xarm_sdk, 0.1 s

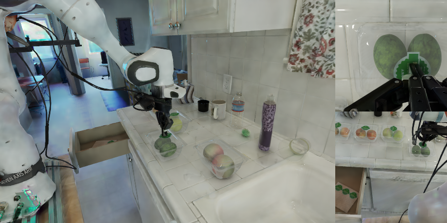R 503 -78 97, -1 0 -100, 11 99 0, 0. Camera 166 -698 489, 46 80 -38, 85 -52 -6
arm.set_servo_cartesian([502.8, -77.7, 96.7, 179.9, -0.8, 173.5])
arm.set_gripper_position(0)

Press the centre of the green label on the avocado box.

arm.set_servo_cartesian([503.7, -77.9, 105.4, 179.9, 0.0, 173.5])
arm.set_gripper_position(387)
